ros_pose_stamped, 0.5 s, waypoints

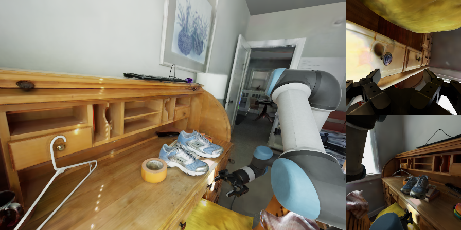R 366 -195 70, 50 84 -21, -86 49 -12, 85. Camera 258 460 571, 55 -80 -24, -81 -58 10
pose: {position: {x: 0.3663, y: -0.1946, z: 0.0704}, orientation: {x: -0.425, y: 0.652, z: 0.275, w: 0.565}}
gripper: {position: 0.0850}

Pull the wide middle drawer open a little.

pose: {position: {x: 0.3818, y: -0.1785, z: 0.0642}, orientation: {x: -0.421, y: 0.652, z: 0.276, w: 0.567}}
